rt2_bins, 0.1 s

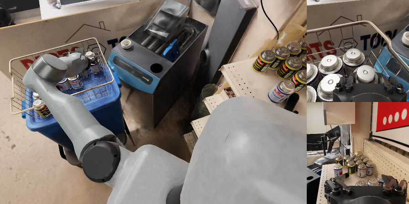R 293 -581 290, 85 45 -27, 48 -88 1, 89. L 513 787 -225, 61 37 -70, 53 -85 1, 44. Camera -32 55 714, 42 22 -88, 46 -89 0

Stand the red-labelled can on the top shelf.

0 128 128 128 128 128 128 0 128 128 131 128 128 128 255
